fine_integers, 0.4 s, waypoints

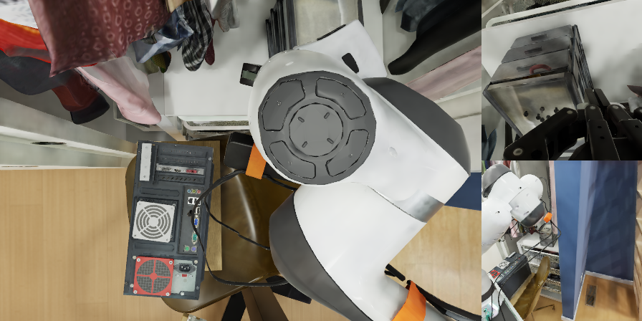R 540 263 200, 36 -2 -93, -17 98 -8, 6. Camera 372 317 731, 5 -7 -100, 37 -93 8
53973,26342,20012,-2513,27638,-702,579

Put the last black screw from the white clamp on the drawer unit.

58401,23492,19742,-2431,27411,-1444,0
